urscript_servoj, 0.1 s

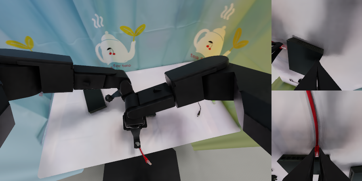R joints -57 1 110 -92 13 73 26, 351 40 21, 7 1 -100, -11 99 0, 11. L joints 62 -25 -107 82 -103 3 57, 478 70 36, -15 -14 -98, 89 41 -20, 0. Torso joints 44. Base. Camera 219 28 588, 51 1 -86, -1 -100 -2
servoj([-0.9866, 0.0124, 1.9143, -1.6105, 0.2223, 1.2789, 0.4516]) # right
rq_move(227) # right
servoj([1.0830, -0.4304, -1.8589, 1.4362, -1.8046, 0.0555, 0.9938]) # left
rq_move(255) # left
set_torso([0.044])
set_base([0.000, 0.000, 0.0000])

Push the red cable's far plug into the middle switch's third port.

servoj([-1.0151, 0.0009, 1.9583, -1.6019, 0.1961, 1.2349, 0.4475]) # right
rq_move(255) # right
servoj([1.0639, -0.4242, -1.8675, 1.4216, -1.8082, 0.0484, 0.9884]) # left
set_base([0.000, 0.000, -0.0002])
